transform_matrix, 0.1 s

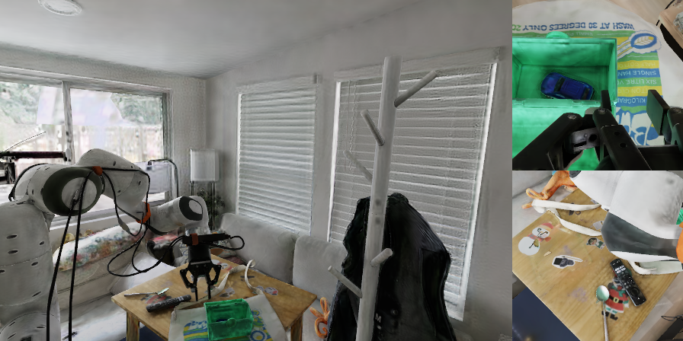R 421 -42 100, -30 -60 -74, -89 47 -1, 36. Camera -54 -733 618, 71 70 -13, 70 -71 3
matrix: -0.352 -0.885 -0.304 0.421 -0.650 0.465 -0.601 -0.042 0.674 -0.014 -0.739 0.100; gripper: 0.036

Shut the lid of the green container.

matrix: -0.277 -0.869 -0.410 0.443 -0.489 0.495 -0.718 -0.025 0.827 0.001 -0.562 0.087
